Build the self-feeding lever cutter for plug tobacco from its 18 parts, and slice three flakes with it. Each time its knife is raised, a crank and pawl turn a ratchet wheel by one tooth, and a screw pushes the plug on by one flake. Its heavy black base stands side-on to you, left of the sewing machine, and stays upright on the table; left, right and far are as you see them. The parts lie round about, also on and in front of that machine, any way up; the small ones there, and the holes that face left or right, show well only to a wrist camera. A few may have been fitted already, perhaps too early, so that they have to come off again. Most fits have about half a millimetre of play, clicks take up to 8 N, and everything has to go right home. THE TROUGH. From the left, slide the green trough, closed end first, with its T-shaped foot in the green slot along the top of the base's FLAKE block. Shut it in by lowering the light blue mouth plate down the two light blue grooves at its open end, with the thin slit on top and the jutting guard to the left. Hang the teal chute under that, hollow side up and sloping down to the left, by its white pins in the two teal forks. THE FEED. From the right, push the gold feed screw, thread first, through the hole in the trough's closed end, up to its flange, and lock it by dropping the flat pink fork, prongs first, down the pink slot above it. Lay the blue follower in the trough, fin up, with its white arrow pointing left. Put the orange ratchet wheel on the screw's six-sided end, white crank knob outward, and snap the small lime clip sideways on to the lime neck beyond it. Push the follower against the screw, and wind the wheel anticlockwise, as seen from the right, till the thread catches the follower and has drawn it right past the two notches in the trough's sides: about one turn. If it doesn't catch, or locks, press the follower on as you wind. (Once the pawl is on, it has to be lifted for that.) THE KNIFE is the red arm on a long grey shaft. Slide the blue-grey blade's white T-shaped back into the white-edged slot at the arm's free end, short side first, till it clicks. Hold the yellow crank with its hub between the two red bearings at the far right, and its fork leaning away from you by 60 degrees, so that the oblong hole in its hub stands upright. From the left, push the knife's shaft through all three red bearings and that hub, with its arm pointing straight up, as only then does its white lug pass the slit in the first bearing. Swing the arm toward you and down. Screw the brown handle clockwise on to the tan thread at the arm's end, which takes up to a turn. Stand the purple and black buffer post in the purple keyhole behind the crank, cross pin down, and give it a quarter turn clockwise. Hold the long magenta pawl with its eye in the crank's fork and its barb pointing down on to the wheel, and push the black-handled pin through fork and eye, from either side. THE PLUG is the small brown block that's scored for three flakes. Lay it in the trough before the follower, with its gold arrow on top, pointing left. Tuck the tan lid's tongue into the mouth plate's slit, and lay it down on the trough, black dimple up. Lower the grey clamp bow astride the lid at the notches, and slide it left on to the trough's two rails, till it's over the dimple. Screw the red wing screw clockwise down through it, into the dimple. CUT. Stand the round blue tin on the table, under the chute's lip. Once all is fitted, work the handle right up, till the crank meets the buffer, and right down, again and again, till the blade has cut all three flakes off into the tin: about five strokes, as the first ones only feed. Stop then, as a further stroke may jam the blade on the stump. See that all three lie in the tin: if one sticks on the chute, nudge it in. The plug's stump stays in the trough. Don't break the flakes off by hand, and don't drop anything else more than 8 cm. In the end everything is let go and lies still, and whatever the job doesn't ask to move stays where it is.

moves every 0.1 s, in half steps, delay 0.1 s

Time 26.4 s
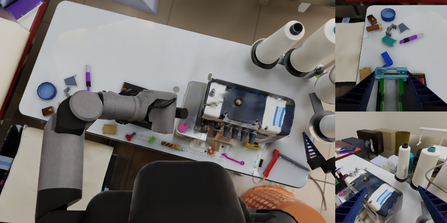C579 R601692281464527589592498538103e597645163 L447763308430567524530498595064e445674282

L500518502
L500514502
L500508500
L500508500
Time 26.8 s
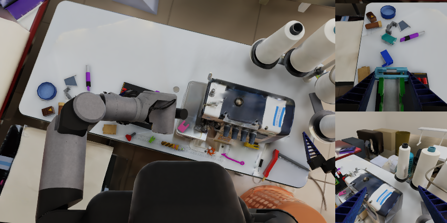C579 R601692281464527589592498538103e597645163 L447766308430567524530498595064e445676282

L500510500
L500512500
L500514500
L500512500
